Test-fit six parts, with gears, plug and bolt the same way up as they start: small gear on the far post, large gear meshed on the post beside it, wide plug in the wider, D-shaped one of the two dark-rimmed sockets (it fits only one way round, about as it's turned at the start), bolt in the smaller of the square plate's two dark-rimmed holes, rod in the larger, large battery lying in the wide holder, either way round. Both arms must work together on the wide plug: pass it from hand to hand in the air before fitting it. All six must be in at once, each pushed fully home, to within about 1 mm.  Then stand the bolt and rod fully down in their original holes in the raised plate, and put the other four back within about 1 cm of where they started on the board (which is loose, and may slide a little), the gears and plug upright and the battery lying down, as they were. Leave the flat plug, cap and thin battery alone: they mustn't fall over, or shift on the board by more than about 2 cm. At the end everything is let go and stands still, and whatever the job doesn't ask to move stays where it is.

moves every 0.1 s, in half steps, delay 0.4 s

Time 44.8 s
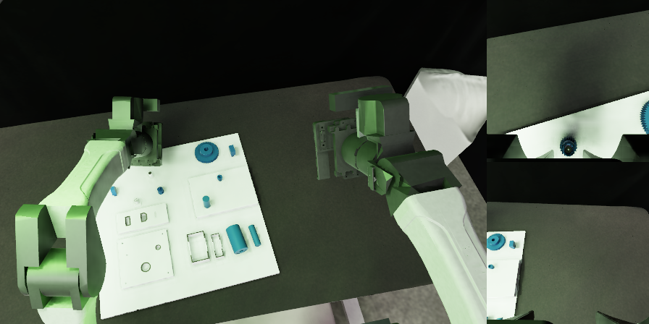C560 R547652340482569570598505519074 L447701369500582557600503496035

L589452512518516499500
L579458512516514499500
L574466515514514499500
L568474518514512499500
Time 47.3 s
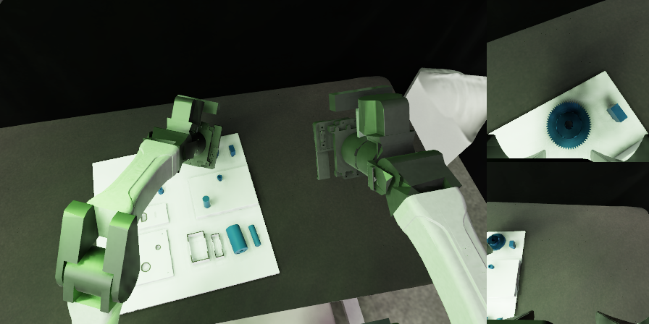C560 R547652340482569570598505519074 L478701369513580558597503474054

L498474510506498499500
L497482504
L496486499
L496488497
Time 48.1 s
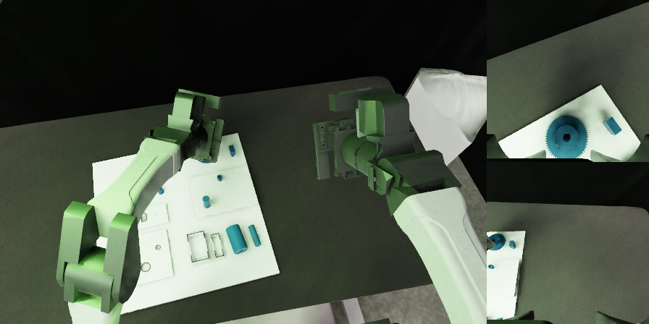C560 R547652340482569570598505519074 L480697373514576563597503474054

L499500496
L500504498
L498504498
hold
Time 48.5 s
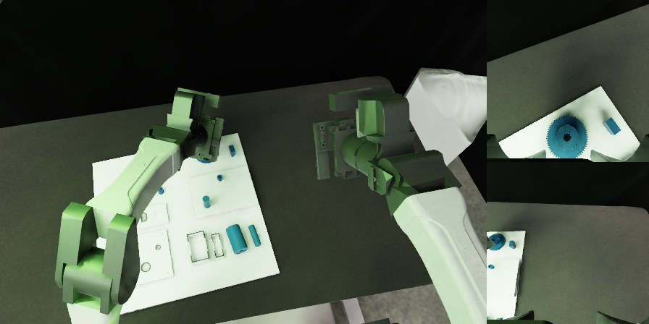C560 R547652340482569570598505519074 L480696373514576564597503475054

hold
L501506504
L501510508
L501518514
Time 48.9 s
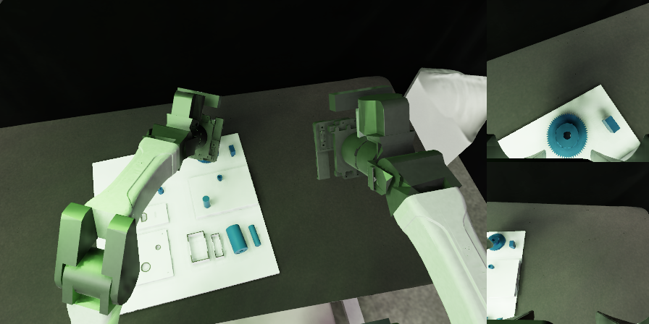C560 R547652340482569570598505519074 L480696372514576563597503475054

L501528518
L501538514
L502552513
L503564509491500503500
L500570510491500503500
L501566508491500503500
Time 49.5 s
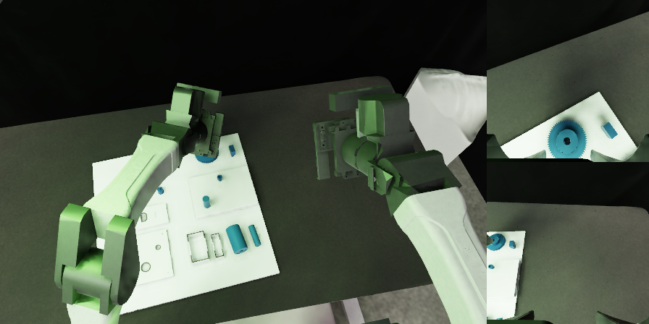C560 R547652340482569570598505519074 L480692375515573566597503475054

L500560510494500501500
L500556512
L500552510
L500550510
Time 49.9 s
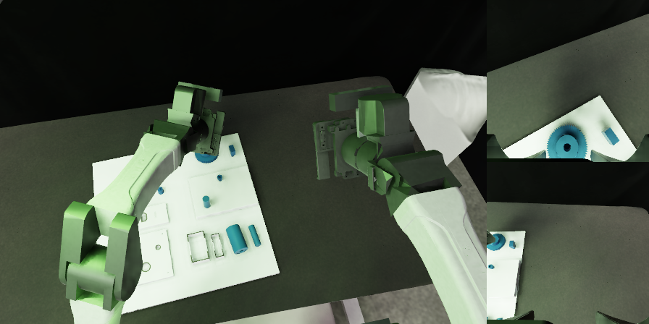C560 R547652340482569570598505519074 L481694376515574565597503475054

L499548508
L499546508
L499546508
L499546506
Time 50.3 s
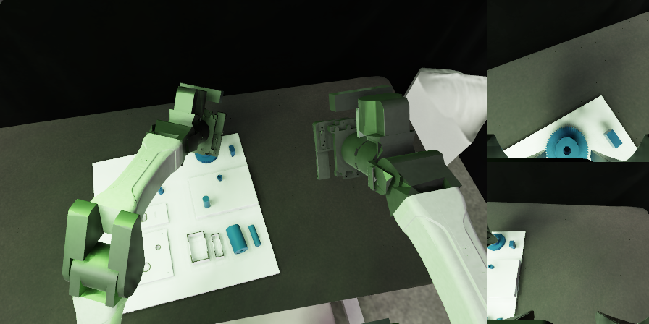C560 R547652340482569570598505519074 L481696377515575565597503475054

L497542504
L496528499
L498510500
hold
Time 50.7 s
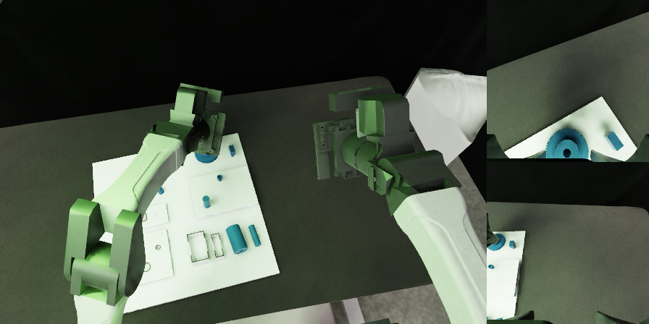C560 R547652340482569570598505519074 L481699378515575565597503475054

hold
hold
hold
hold
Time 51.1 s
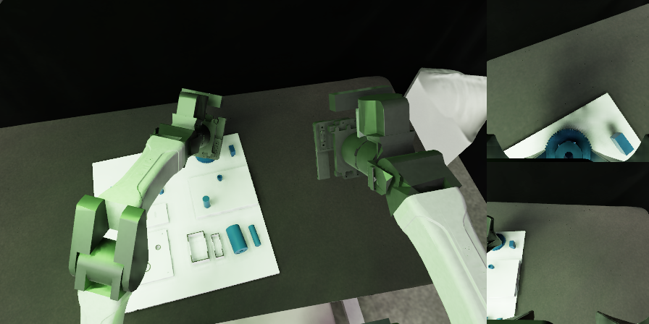C560 R547652340482569570598505519074 L481702378514576564597503475054

hold
hold
hold
hold
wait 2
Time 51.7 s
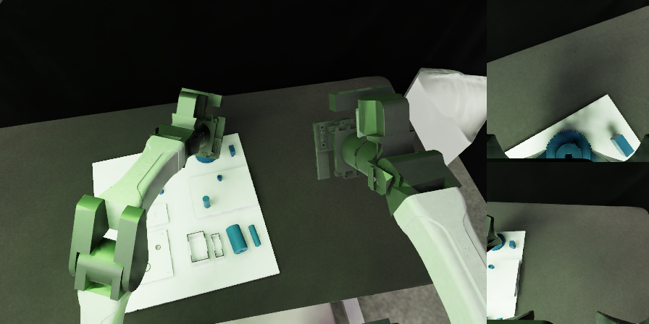C560 R547652340482569570598505519074 L481702378514576564597503475054

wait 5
L500496500500500500460
L500496500500500500460
L500496500500500500460
L500496500500500500472
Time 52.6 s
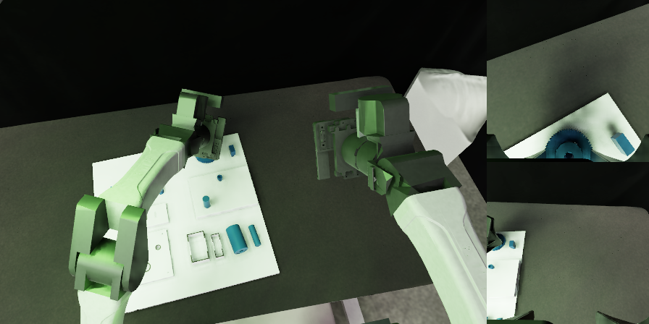C560 R547652340482569570598505519074 L481703378514576564597503475054

L500496500500500500472
L500496500500500500472
L500492500
L500486500
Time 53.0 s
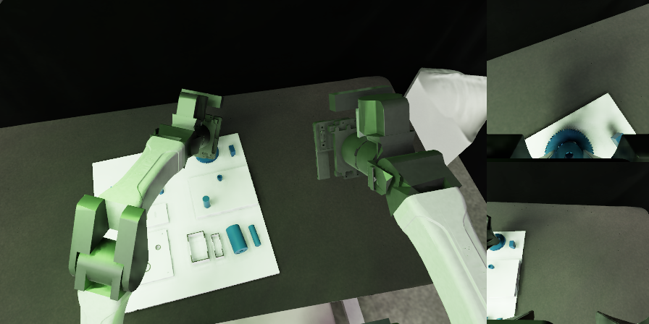C560 R547652340482569570598505519074 L481703378514576564597503475030

L500474500
L500460500
L500442500
L501426504
L490422500506498499490
L479420494508496499490
L453430479511492498490
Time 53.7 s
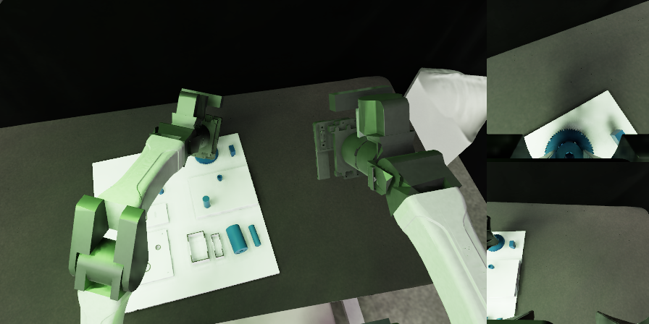C560 R547652340482569570598505519074 L480702377514577562597503475030

L430444471511486498490
L435464478508488499490
L433472488513486498490
L435478488517486497490
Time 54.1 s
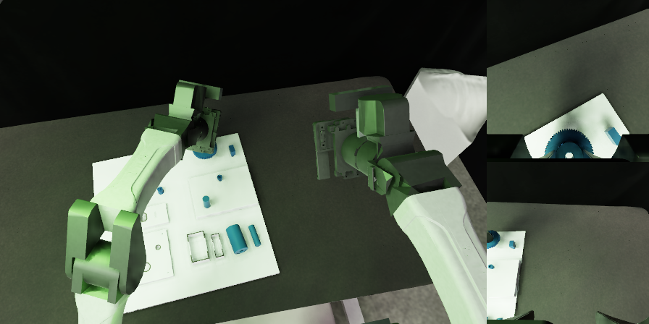C560 R547652340482569570598505519074 L479694376513577563597503475030

L431478478516486499490
L424470482519484497490
L421460490523484498490
L430460494523486498490
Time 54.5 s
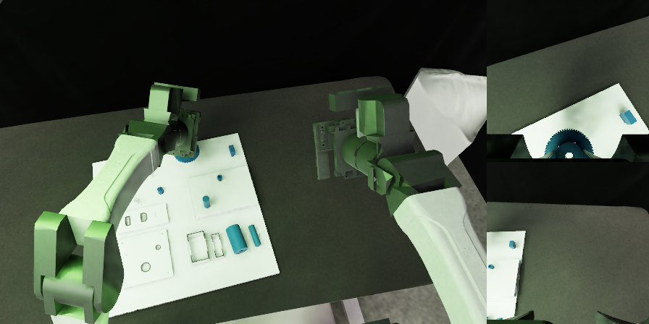C560 R547652340482569570598505519074 L468690369509577563598503482030

L438468495523486498490
L448478497520488500490
L465482502516492499490
L476490510514496500490
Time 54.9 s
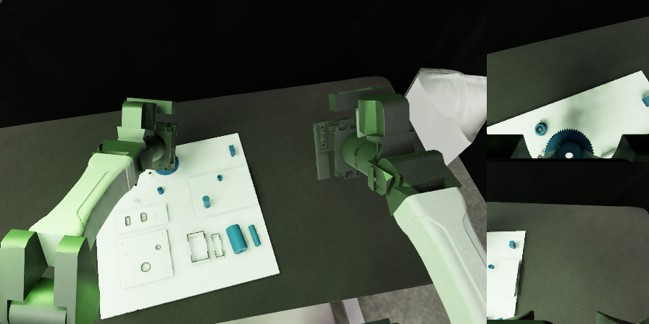C560 R547652340482569570598505519074 L454689361503575566600503491030

L485494514514498500490
L490502512512498500490
L494508513510498500490
L493498515510498500490
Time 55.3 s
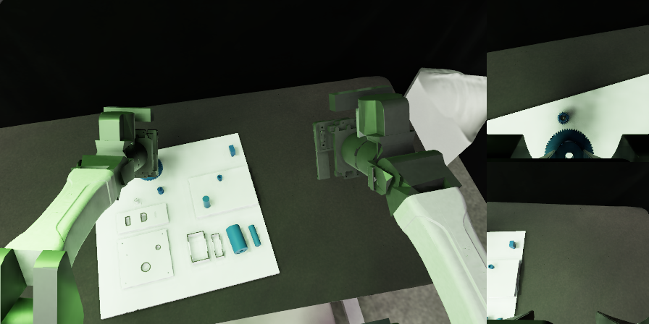C560 R547652340482569570598505519074 L448689359500572569600503496030

L495500517510498500490
L495506515510500500490
L494512513508500499490
L494516511506500501490
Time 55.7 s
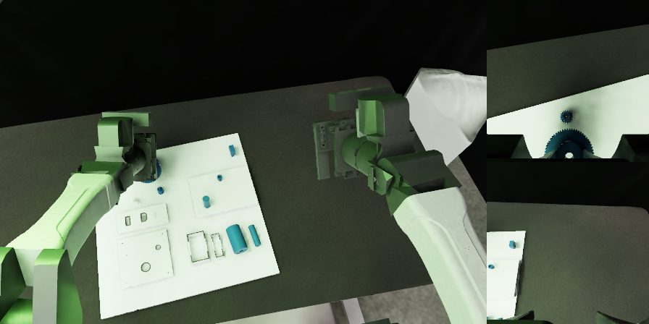C560 R547652340482569570598505519074 L447692359500572570600503497030

L496516513
L496514513
L496518511
L496520509
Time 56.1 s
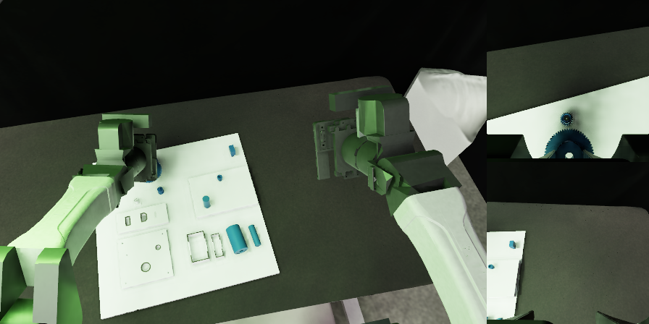C560 R547652340482569570598505519074 L447693359500570571600503497030

L497520508
L497520508
L497520508
L497520508
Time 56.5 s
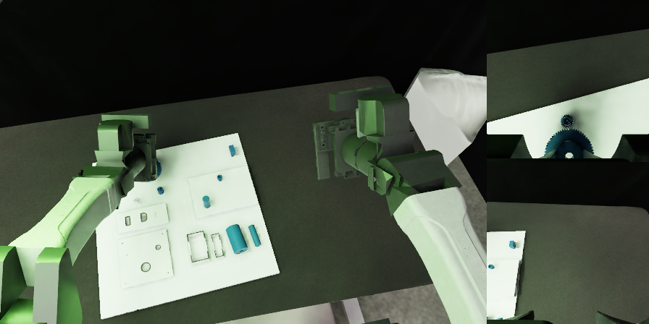C560 R547652340482569570598505519074 L447693360500569572600503497030

L497520508
L497518506
L496516501
L496506501
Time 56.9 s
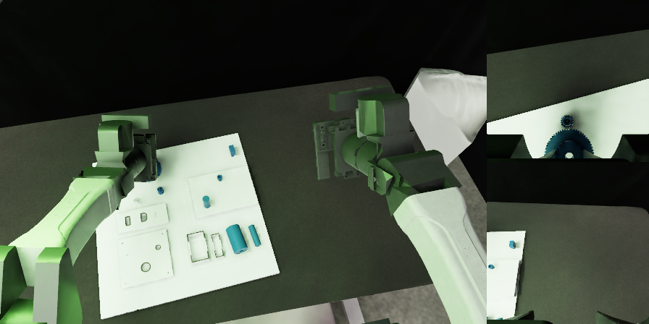C560 R547652340482569570598505519074 L447693360500568573600503497030

hold
hold
hold
hold
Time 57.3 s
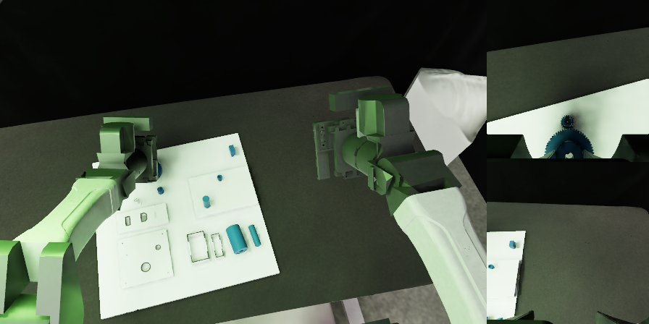C560 R547652340482569570598505519074 L447695361500569573600503497030

hold
L502502500
L502506500
L500512498498500500490
L501518496496500499490
L501520496
L499520494494500499490
L501514496
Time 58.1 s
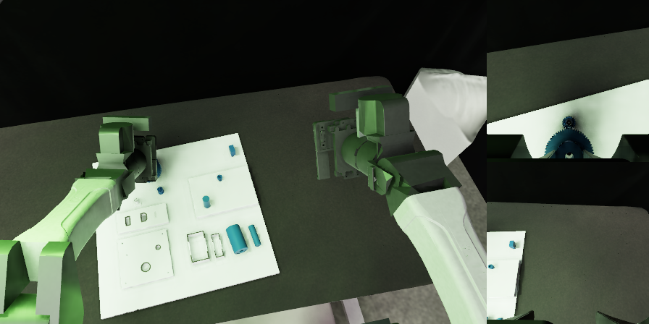C560 R547652340482569570598505519074 L446695361500568573600503497030

L501510496
L501506496
L501504496
L501504496
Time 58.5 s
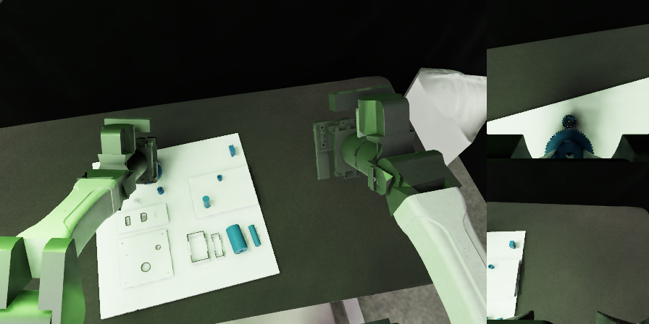C560 R547652340482569570598505519074 L446697361500569572600503497030

L500502498
L501504496
L500502498
L501504496
L501504496
L500504498
L498502498
L500502498
L500502498
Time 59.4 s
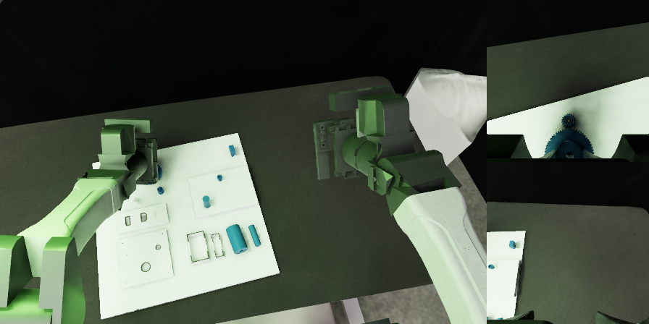C560 R547652340482569570598505519074 L446698361500570572600503497030

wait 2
L500502500
L502504502
L501504504
L501506504502500500490
L503508505
L504508503
L504510503
L504512503498500502490
L504514503496500501490
L504514501492500501490
L504510503489500502490
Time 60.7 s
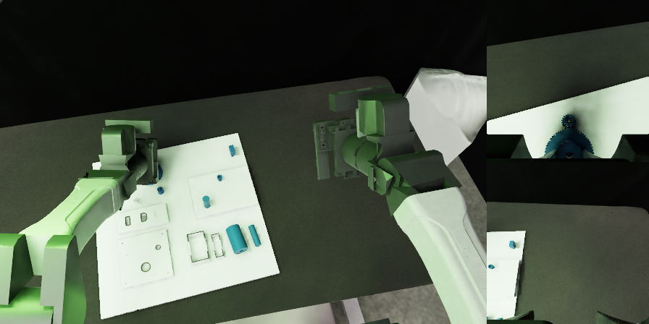C560 R547652340482569570598505519074 L446699361500570572600503497030

L504506501489500502490
L504504501490500500490
L504500501494500501490
hold
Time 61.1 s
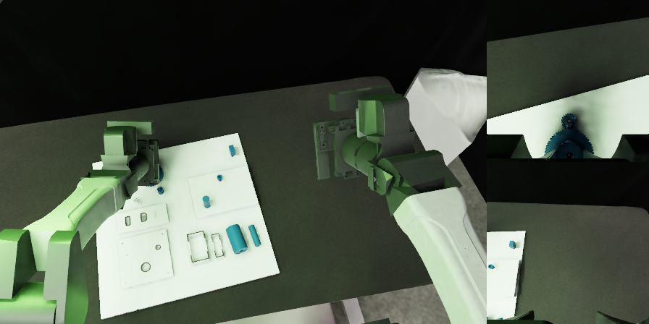C560 R547652340482569570598505519074 L446702361500572569600503497030

hold
L504498501
L504498501
hold
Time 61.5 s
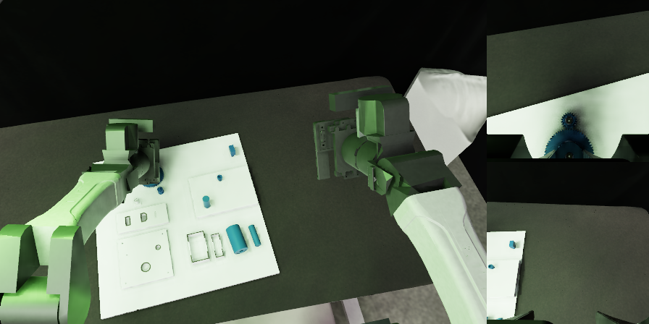C560 R547652340482569570598505519074 L446703361500574567600503497030

hold
hold
hold
L500498500500500500523
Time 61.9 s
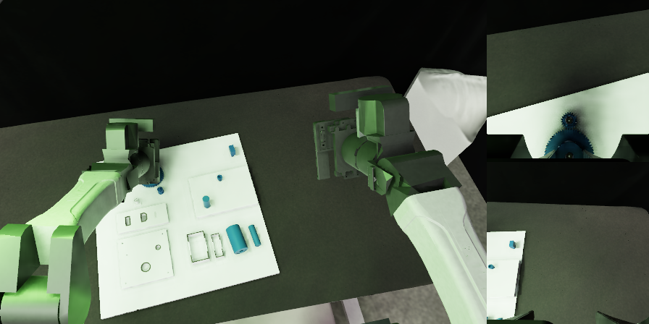C560 R547652340482569570598505519074 L446703361500575566600503497030

L500496500500500500523
L500490500502500500522
L499480504506500501500
L499474506508500499500
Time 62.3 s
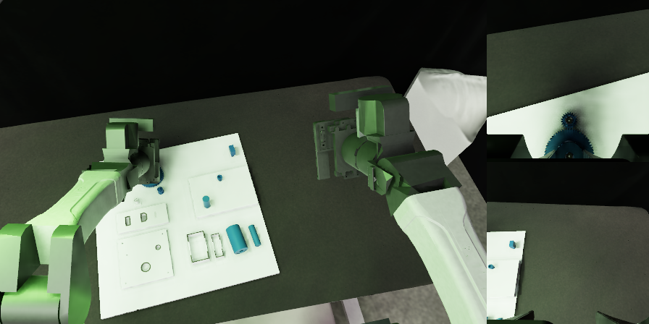C560 R547652340482569570598505519074 L446703361500575566600503497030

L499466506510500500500
L499446506514500500500
L501426506518500499500
L492402499522500500500
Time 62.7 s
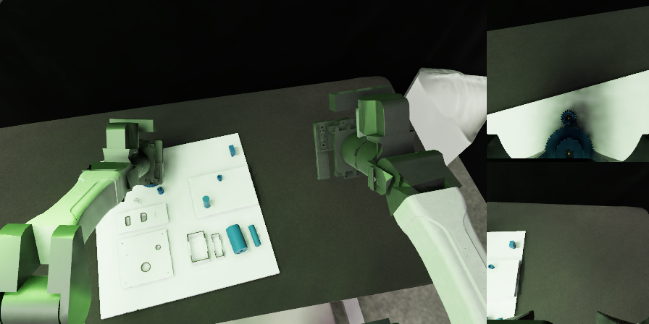C560 R547652340482569570598505519074 L446703360500576565600503497051

L483388491525502498500
L469396470520502500500
L453414453514504500500
L450440449508504501500
L449452442504508501500
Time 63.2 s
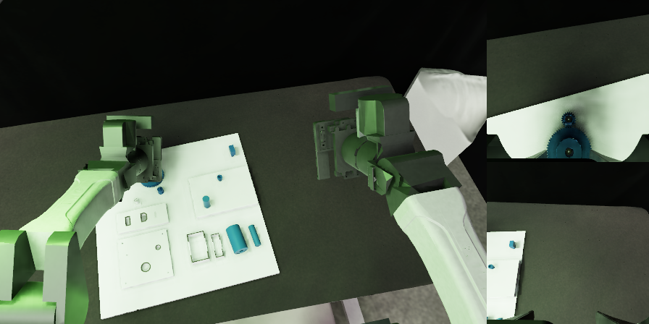C560 R547652340482569570598505519074 L446697361500573568600503497051

R498502500 L454456437502510500500
L453454431500512500500
L467458447502512502500
R491508494496500499500 L469458448504512503500
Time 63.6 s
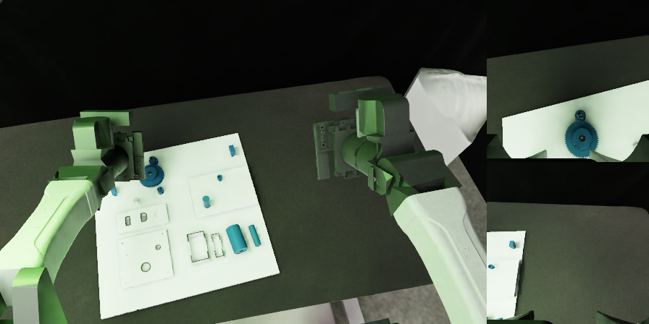C560 R547652340482569570598505519074 L439685355499569573600503499051

R483514491494498499500 L468462441502514502500
R478520488492498499500 L460460430500514500500
R480520488490498498500 L463462443502510500500
R471534481484500497474 L465460443504512503500
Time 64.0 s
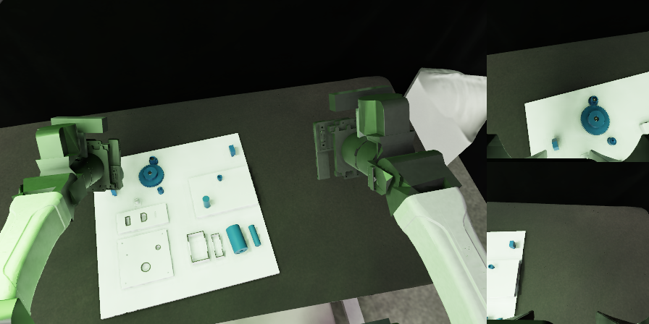C560 R547652340482569570598505519074 L431679347500570572600502498051

R464546473481500495474 L468464438502514502500
R453554467477498494485 L464462429500514502500
R466550472479500494507 L468466439502512500500
R467556468477502492500 L468464441502514502500
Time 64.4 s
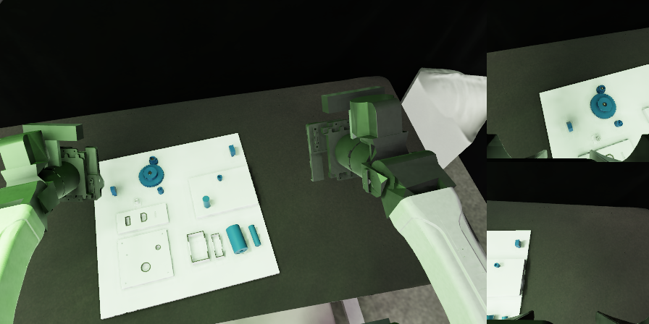C560 R543653339481569570598506521068 L423674339502571571600502496051

R462560465475500492500 L470460442502516502500
R450566459471498491500 L461450436504516503500
R462558465475500492500 L468446452508514503500
R464558463475502492500 L472444454509514504500
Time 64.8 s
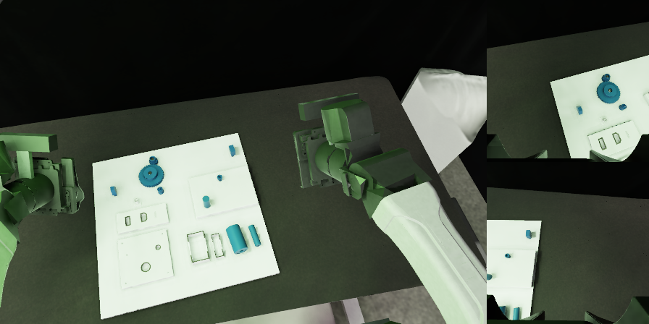C560 R535658336480574564597506524048 L416670329504572569600501493051

R458556462475502492500 L475448455507516505500
R447562458473500491500 L472450450506514503500
R441564457472498489500 L473454457507512505500
R440560459472498489500 L486460467507512505500
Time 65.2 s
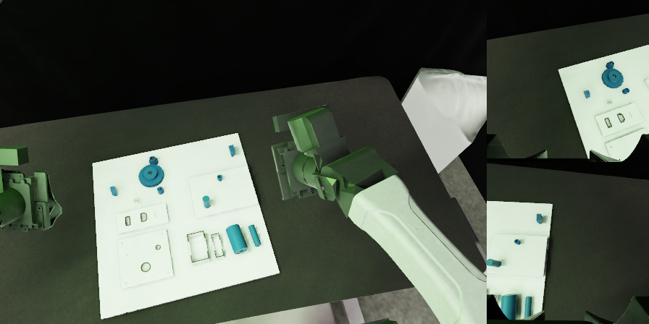C560 R527665332480581555596506527048 L408666320506574567600499492051

R442550463475500492500 L496466477507512505500
R439544467477500494500 L500470486509512506500
R439542467479500494500 L501472494511508506500
R443540467479500494500 L500476498511506506500
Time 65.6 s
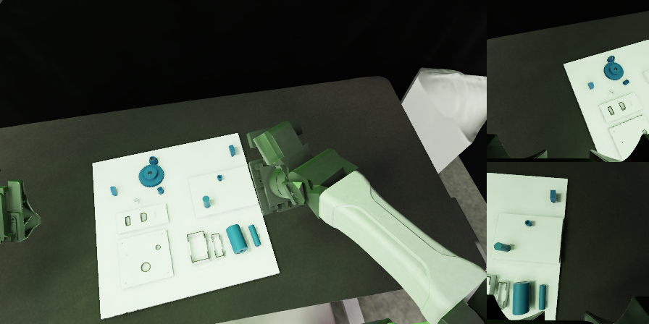C560 R517675325482589542595505530048 L402662313508575566599498489051

R461528477484500497500 L502474502511506506500
R469524480486502498500 L500474502511506506500
R473520483488500498500 L500474502511504506500
R468522484488500498500 L499476504511504506500
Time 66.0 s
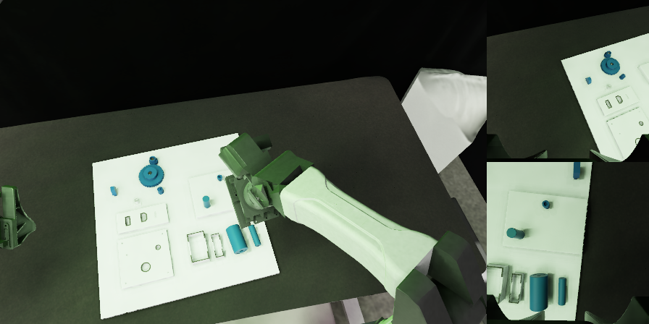C560 R508682321485593533595505531048 L403661311510575565599498487051

R471524483488498498500 L499482504507502505500
R478518486490500498500 L497490506506502503500
R483516491492500499500 L495498505
R485514493494500499500 L495500505
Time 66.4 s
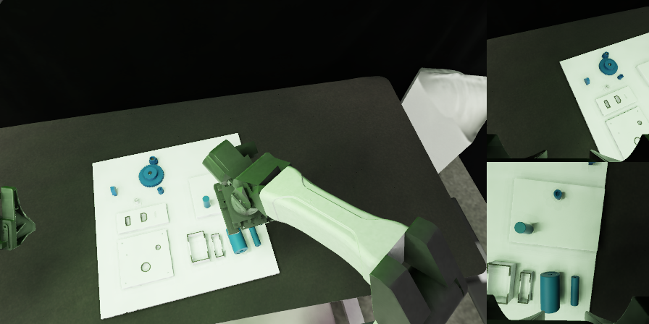C560 R503686319486595527595504531048 L403660311511574566599498485051

R485516495494500501500 L495502503
R483518495494500501500 L497502504
R484518497
R484516499
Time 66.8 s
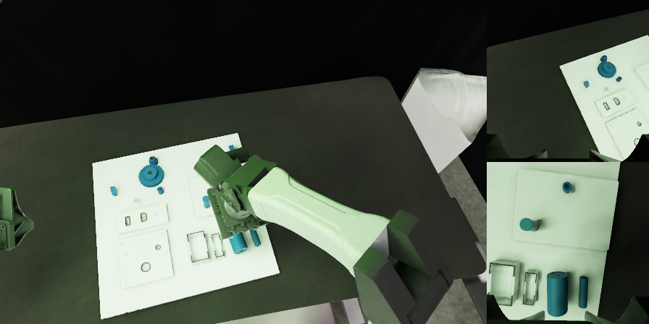C560 R501689317488596524595504531048 L403658311511572569599500484051

R486512501
R486510500 L500504500
R488508500 L500504500
R488508498 L500504500
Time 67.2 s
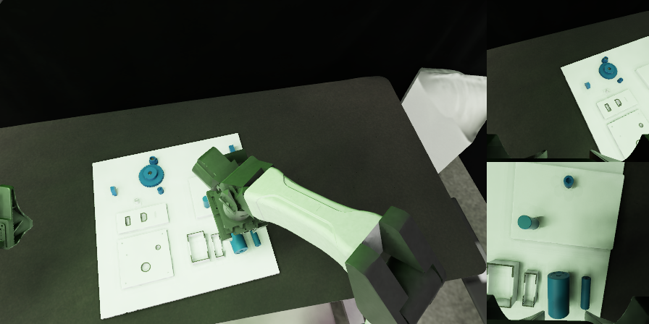C560 R501691317489597522595504531048 L403658312510572569599501484051

R490508498 L500504500
R490508498 L500504500
R490506498
R492502499
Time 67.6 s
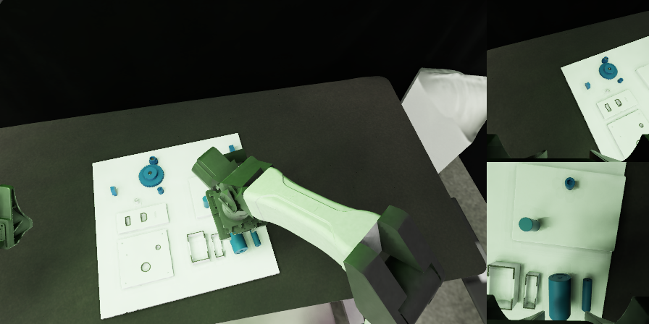C560 R500691317488597522595505531048 L403658312510571569599501484051

R494498501
R495496503
R497496504
hold
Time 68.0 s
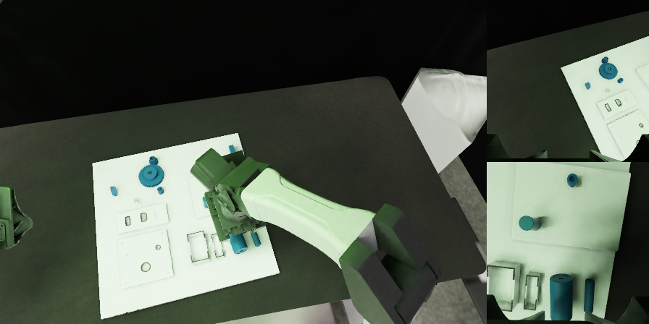C560 R499693317488597521595505531048 L403658312510571569599501484051

hold
hold
hold
R502506500
